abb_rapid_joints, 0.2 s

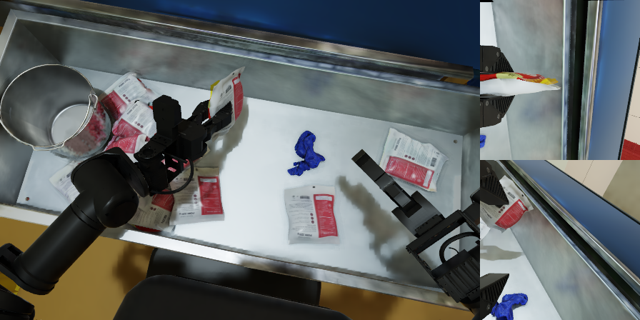R joints 22 -7 -37 -132 -103 72 -27, 366 -208 327, 69 55 -48, -5 -63 -78, 88. L joints 9 31 -19 -120 44 30 19, 467 105 229, 79 -33 -51, -25 -94 21, 23. Camera 159 3 991, 24 5 -97, 19 -98 0
T_ROB_R: MoveAbsJ [22.5,-7.1,-37.2,-132.5,-102.9,72.1,-27.1], vmax, fine, tool0;
T_ROB_R: g_MoveTo 88.3;
T_ROB_L: MoveAbsJ [9.0,31.2,-19.4,-119.7,44.2,29.8,18.6], vmax, fine, tool0;
T_ROB_L: g_MoveTo 22.5;

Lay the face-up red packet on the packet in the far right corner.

T_ROB_R: MoveAbsJ [24.0,-7.5,-34.3,-130.9,-106.1,67.9,-28.6], vmax, fine, tool0;
T_ROB_R: g_MoveTo 81.9;
T_ROB_L: MoveAbsJ [9.5,29.1,-15.7,-120.1,53.2,32.5,17.6], vmax, fine, tool0;
T_ROB_L: g_MoveTo 0.0;
